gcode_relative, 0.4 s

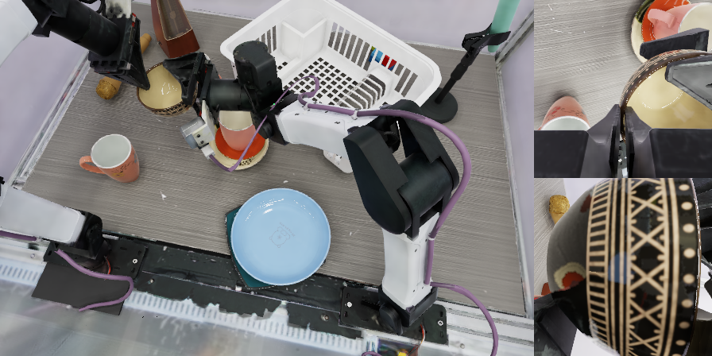R 320 189 205, -4 99 -14, -6 14 99, 60. L 291 238 221, 39 -32 -86, -11 -95 30, 5. Camera -98 -68 715, 43 8 -90, 19 -98 1

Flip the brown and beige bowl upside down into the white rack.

T1 G91 G1 X-0.4 Y0.0 Z-0.7 A0.1 B0.0 C0.3 S19.6
T2 G91 G1 X0.0 Y-0.4 Z0.3 A0.4 B-0.1 C0.4 S32.0
